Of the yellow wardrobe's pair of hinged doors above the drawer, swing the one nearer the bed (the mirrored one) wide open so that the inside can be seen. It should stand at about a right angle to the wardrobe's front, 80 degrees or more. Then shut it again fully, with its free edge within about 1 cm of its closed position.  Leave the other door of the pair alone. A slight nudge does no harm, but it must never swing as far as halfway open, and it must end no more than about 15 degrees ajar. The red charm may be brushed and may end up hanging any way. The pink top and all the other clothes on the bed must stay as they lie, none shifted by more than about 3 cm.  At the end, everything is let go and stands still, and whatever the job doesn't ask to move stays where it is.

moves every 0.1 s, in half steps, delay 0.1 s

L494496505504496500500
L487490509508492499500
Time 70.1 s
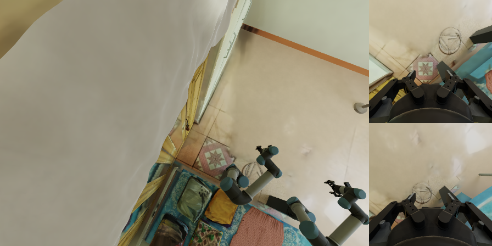C575 R845902191502600503533503406085 L690906274500600498532498405085

L474480521518484500500
L461472530524476502500
L440462542536466500494
L425452550544458501494
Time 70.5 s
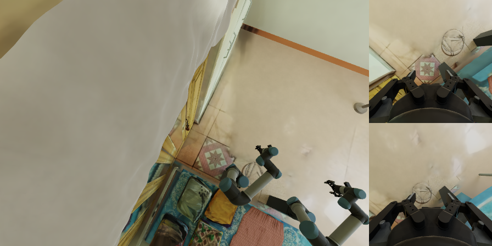C575 R845902191502600503533503406085 L688904276501600504537504407085

L403442556552450501490
L386432562558442500490
L370426562564438501490
L358420563566436501493
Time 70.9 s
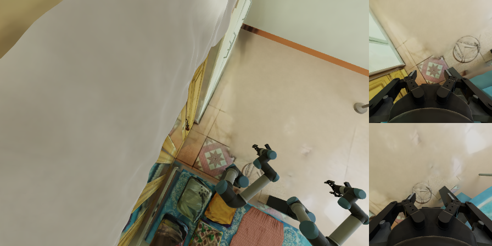C575 R845902191502600503533503406085 L677897282497597525554522419078

L345416560568434501491
L337414557568434501493
L327412554568434501491
L320410551568434501492
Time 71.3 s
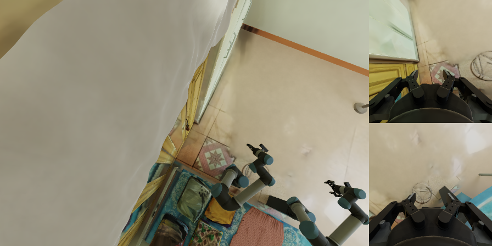C575 R845902191502600503533503406085 L660886290487586549573542446070

L312410547568434501490
L305408544568434501492
L299410541568436501490
L295410537566436501492
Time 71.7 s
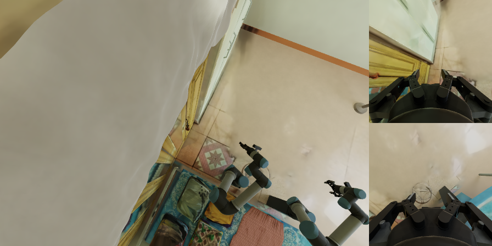C575 R845902191502600503533503406085 L638875297471569566583552482062

L290412531564438501491
L288414528562438502492
L286418526561440502491
L283420522559440502492
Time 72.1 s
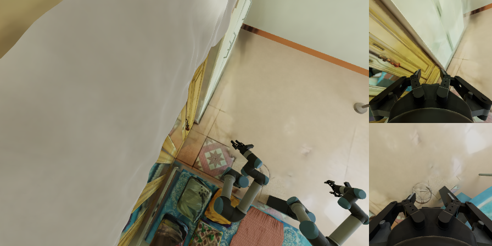C575 R845902191502600503533503406085 L614863302453550573584552518055

L283424522557442502490
L281428520555444502492
L281432520553446503490
L281432518553448503492
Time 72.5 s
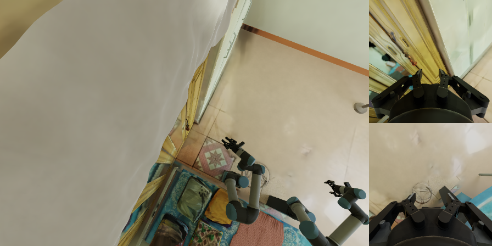C575 R845902191502600503533503406085 L588853305436532569575543550047

L281434520553448503490
L281436520551450503492
L281440520551452503492
L279444523549452503494
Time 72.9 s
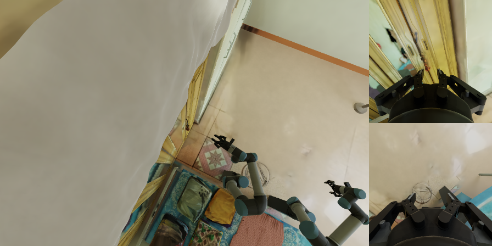C575 R845902191502600503533503406085 L562845308421517559562530573039

L279450525548454501500
L280454527546454501500
L292464527542458500500
L304472528540462500500
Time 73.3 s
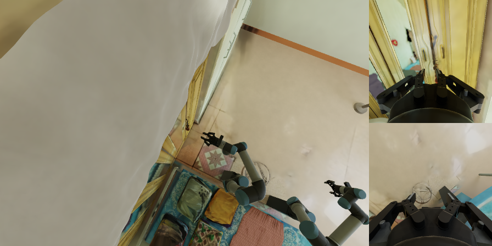C575 R845902191502600503533503406085 L536838311411506545546514588034

L330480525528472501500
L352488525520482500500
L381494520510490501500
L403498518506494499500
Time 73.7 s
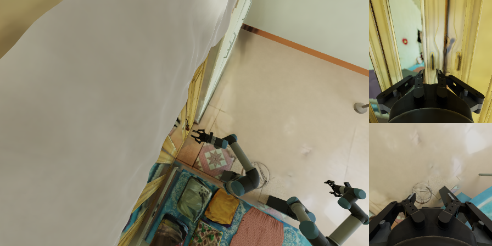C575 R845902191502600503533503406085 L515834315406500534534502594034

L429500515
L447502511
L467502507
L478504504
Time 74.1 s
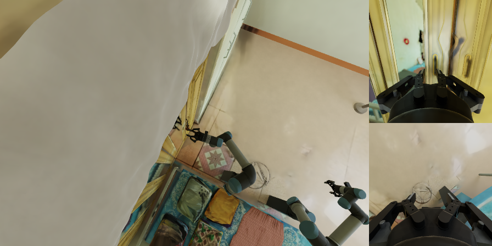C575 R845902191502600503533503406085 L506834317405500532532500595034

L488504503
L494504503
L496504502
L496504500
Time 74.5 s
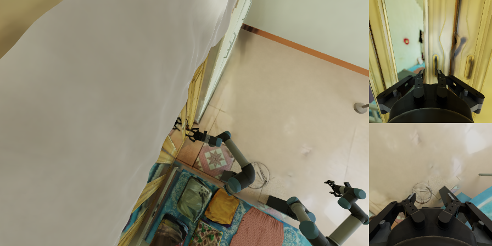C575 R845902191502600503533503406085 L504834317405500532532500595034

L498504500
L498504500
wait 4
L498496504
L495494507
L489490513
L484486516
L482486516
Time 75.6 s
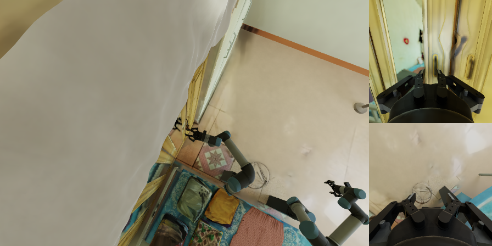C575 R845902191502600503533503406085 L503834318405500532532500595034

L482488516
L485492512
L487494509
L492496505
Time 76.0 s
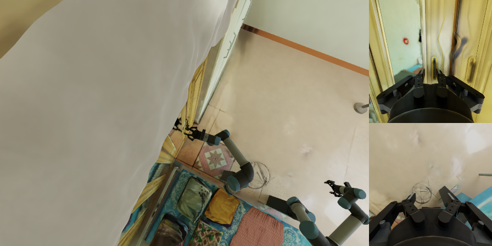C575 R845902191502600503533503406085 L501832320405500532532500595034

L494498503
hold
hold
hold
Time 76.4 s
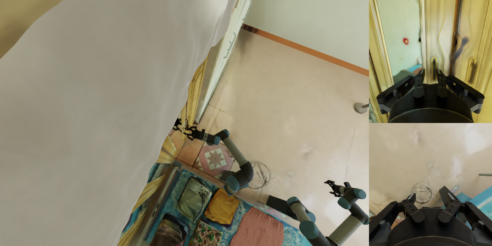C575 R845902191502600503533503406085 L500832320405500532532500595034

hold
L500498502
L498498502
hold
L496500502
L494500503
L496500502
L494500503
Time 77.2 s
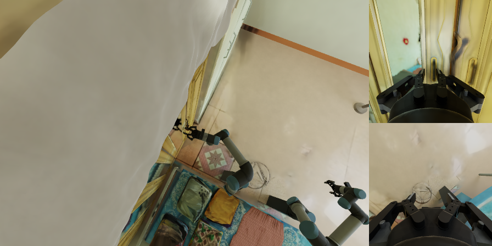C575 R845902191502600503533503406085 L499832321405500532532500595034

L494500503
L496502502
L496502502
L494502503
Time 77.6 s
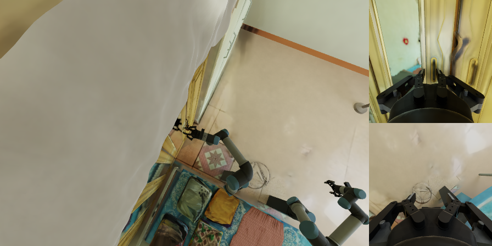C575 R845902191502600503533503406085 L499832321405500532532500595034

L496500502
L494500503
L500500500
L500500500
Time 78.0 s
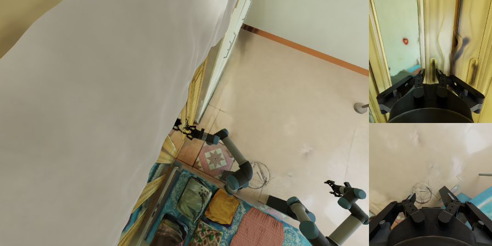C575 R845902191502600503533503406085 L498832321405500532532500595034

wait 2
L497500492
L496502484
L492502479
L489502473
L489502473
L492500477
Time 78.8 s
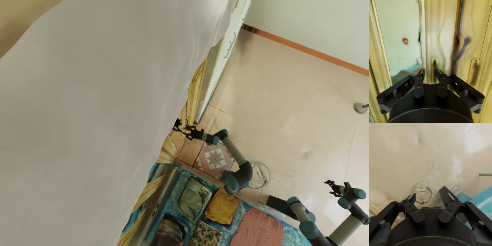C575 R845902191502600503533503406085 L498832320405500533533500595034

L494500482
L497500488
L501500490
L503500490
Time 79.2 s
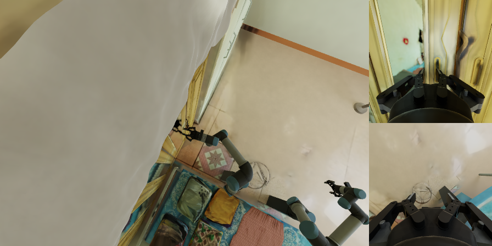C575 R845902191502600503533503406085 L497832319405500532532500595034

L505500489500502500500
L507500489500504500500
L513498489500508500500
L519498488500510500500
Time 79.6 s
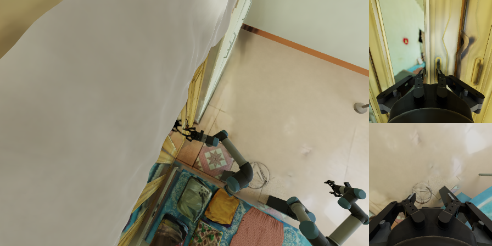C575 R845902191502600503533503406085 L497832318406500533533500594034

L527498485500514500500
L532500483500518500500
L540500478500522500500
L546500475500524500500
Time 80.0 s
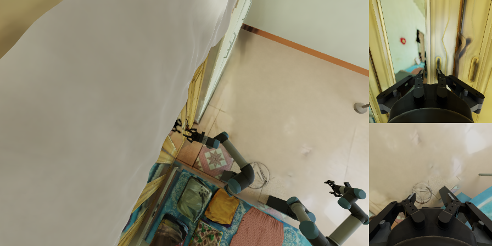C575 R845902191502600503533503406085 L500832316407500538538500593034

L549500471500528500500
L551500467500530500500
L552500462500530500500
L552500458500532500500
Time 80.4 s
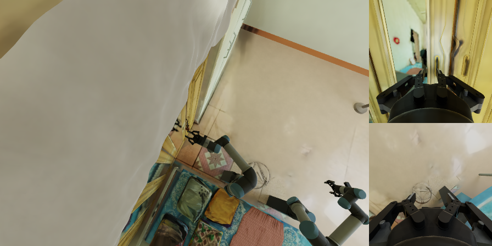C575 R845902191502600503533503406085 L505832313412500548548500588034

L552500457500532502500
L552500455500532502500
L549500453500532502500
L545500453500530500500
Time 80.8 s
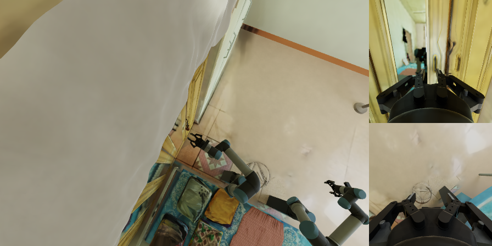C575 R845902191502600503533503406085 L511832308419500559559500581034

L540500458500528500500
L536500460500526500500
L529500467500522500500
L525500471500518500500
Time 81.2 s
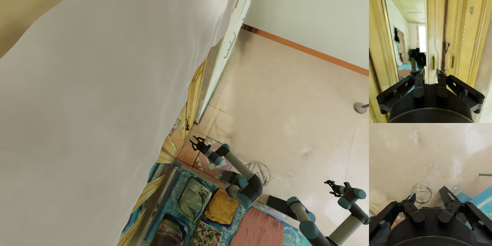C575 R845902191502600503533503406085 L516832303427500568568500573034

L518500480500512500500
L513500487500508500500
L507500493
L504500498
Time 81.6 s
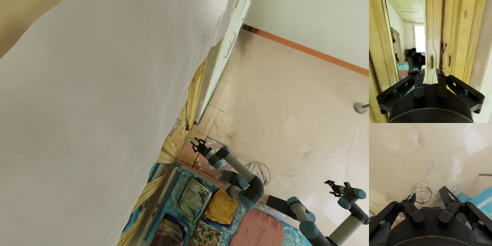C575 R845902191502600503533503406085 L518832300431500572572500569034

hold
hold
hold
hold
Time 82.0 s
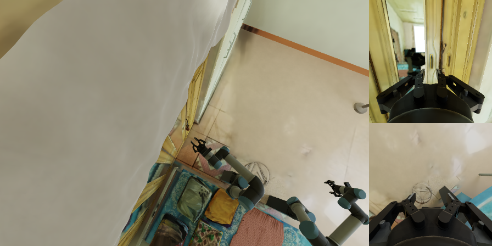C575 R845902191502600503533503406085 L518832300431500573573500569034

L495502509500494500500
L489500515500490500500
L477500534500478500500
L465500554500470500500
L453500573500458500500
L447500590500450500500
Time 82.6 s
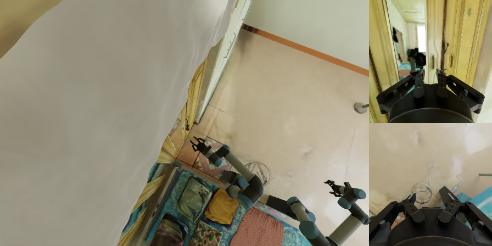C575 R845902191502600503533503406085 L516832303426500567567500574034

L441500594500444500500
L438500597500442500500
L440500585500444500500
L443500574500450500500
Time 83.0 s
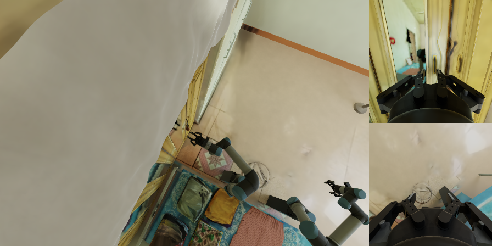C575 R845902191502600503533503406085 L508832313413500549549500587034

L454500557500464500500
L462500542500476500500
L475502529500486500500
L482502520500492500500
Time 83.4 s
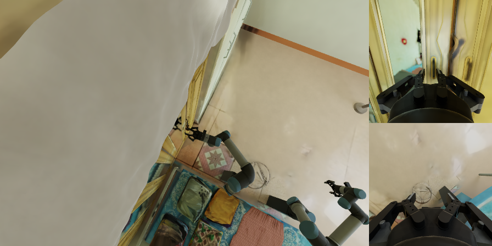C575 R845902191502600503533503406085 L502832320406500534534500594034

L489502513
L495500511
L497500508
L499500508
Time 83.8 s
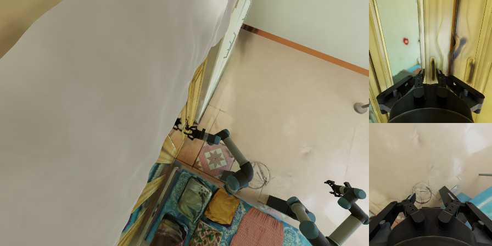C575 R845902191502600503533503406085 L501832321405500532532500595034

L501500506
L500500504
hold
hold
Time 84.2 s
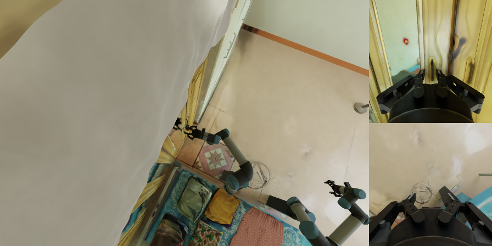C575 R845902191502600503533503406085 L501832322405500532532500595034

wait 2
L498500500
L496500500
hold
L494500503
L494500501
L494500501
L494500501
L492500501
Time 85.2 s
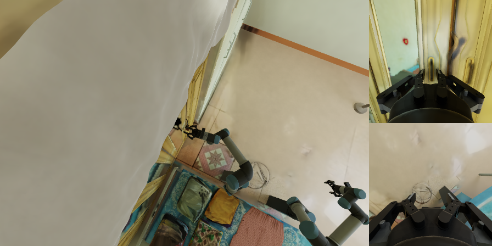C575 R845902191502600503533503406085 L500832323405500532532500595034

L492500501
L492500501
L492500501
L492500499
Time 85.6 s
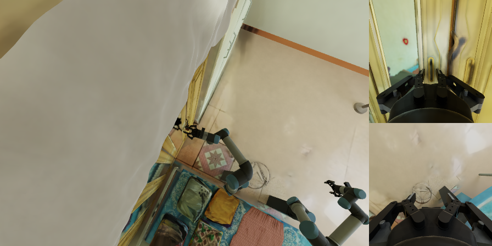C575 R845902191502600503533503406085 L500832323405500532532500595034

L492500499
L492500499
L492500499
L492500501
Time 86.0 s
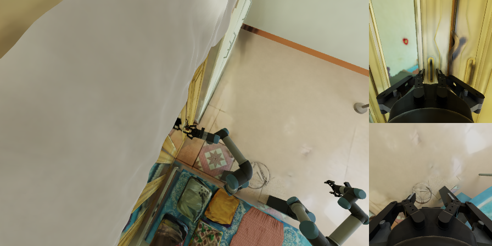C575 R845902191502600503533503406085 L499832323405500532532500595034

L492500501
L494500501
L500500500
L500500500
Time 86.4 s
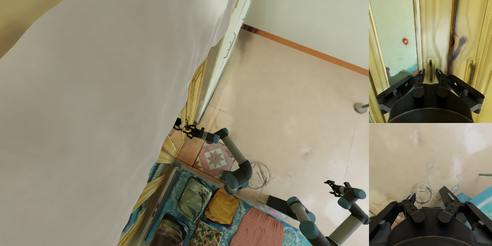C575 R845902191502600503533503406085 L499832324405500532532500595034

L502500500
hold
hold
hold
hold
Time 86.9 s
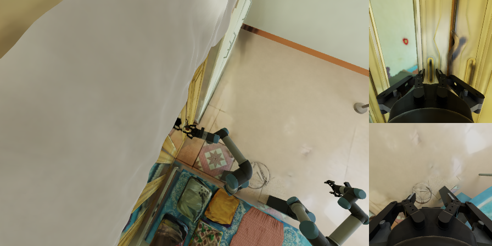C575 R845902191502600503533503406085 L499832324405500532532500595034

L497500492
L494500484
L492502479
L489502475
L489502475
L490500477
L492500483
